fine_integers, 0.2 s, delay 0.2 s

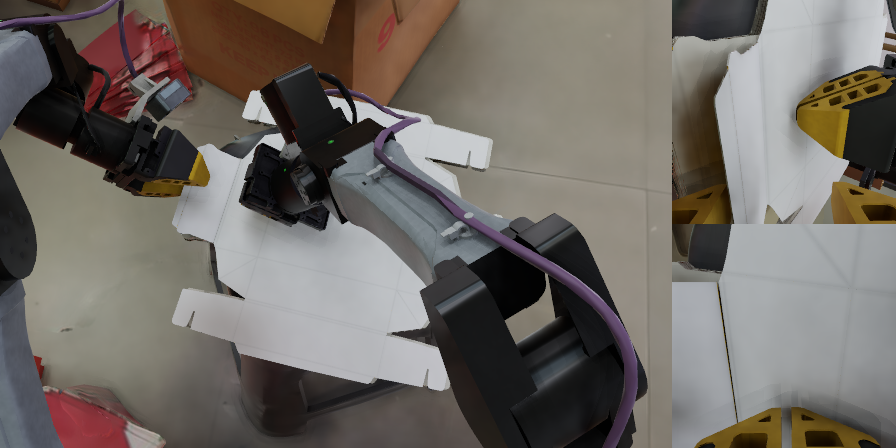R 387 128 11, 8 54 -84, -11 -83 -55, 0. L 395 207 38, -12 -81 -57, -6 -56 82, 40. Camera 118 7 700, 34 4 -94, 10 -99 0
38689,12807,1083,-25566,1782,-605,0,39522,20672,3787,21715,-1342,-993,4013

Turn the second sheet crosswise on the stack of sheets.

38331,12138,207,-25933,1941,-452,0,39509,20166,3460,21923,-1363,-936,2485
